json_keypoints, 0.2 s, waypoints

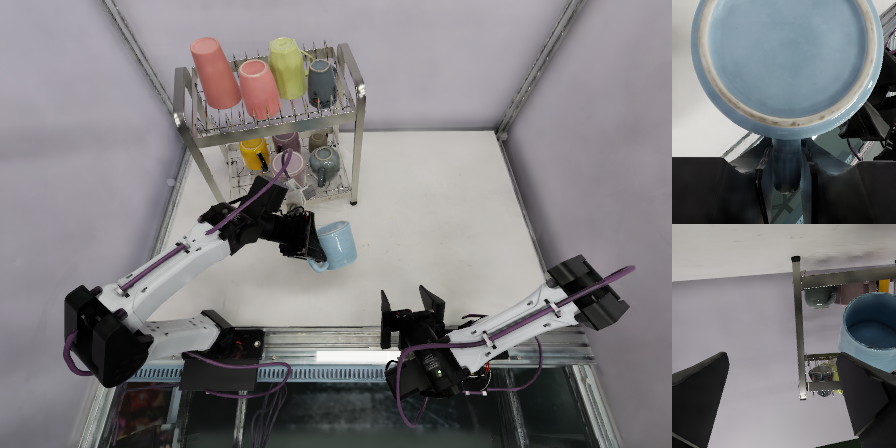R 89 -137 138, 77 19 -61, -17 98 9, 90. L 171 55 183, 12 -72 -69, -28 -69 67, 16. Camera -125 2 848, 50 2 -87, 0 -100 -2
{"right": {"points": [-3.6, -159.3, 211.0, 97.9, -190.4, 132.6, 79.5, -82.8, 142.7]}, "left": {"points": [157.3, 141.7, 265.4, 165.9, 43.1, 195.3, 176.3, 67.9, 171.0]}}

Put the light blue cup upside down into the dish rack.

{"right": {"points": [-2.5, -162.3, 211.0, 98.1, -200.2, 134.2, 82.5, -90.6, 139.5]}, "left": {"points": [153.3, 180.9, 256.8, 209.8, 104.6, 182.6, 217.5, 121.1, 174.3]}}
